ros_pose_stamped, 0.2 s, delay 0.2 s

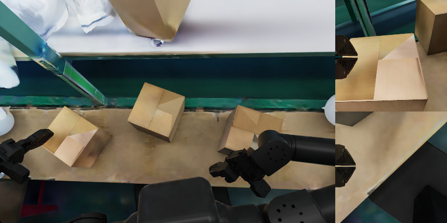R 133 -158 88, 3 30 -95, -58 78 22, 2. L 363 444 237, 52 -43 -74, -50 55 -67, 3. Camera 150 -30 1043, 26 2 -96, -16 -99 -6
right_pose: {position: {x: 0.1331, y: -0.1581, z: 0.0878}, orientation: {x: -0.299, y: 0.942, z: 0.137, w: 0.061}}
right_gripper: {position: 0.0021}
left_pose: {position: {x: 0.3629, y: 0.4438, z: 0.2370}, orientation: {x: -0.352, y: 0.863, z: -0.320, w: 0.168}}
left_gripper: {position: 0.0027}

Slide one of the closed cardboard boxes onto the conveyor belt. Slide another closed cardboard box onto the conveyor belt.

right_pose: {position: {x: 0.1288, y: -0.1767, z: 0.0856}, orientation: {x: -0.316, y: 0.939, z: 0.110, w: 0.073}}
right_gripper: {position: 0.0171}
left_pose: {position: {x: 0.3628, y: 0.4440, z: 0.2369}, orientation: {x: -0.353, y: 0.863, z: -0.320, w: 0.169}}
left_gripper: {position: 0.0177}
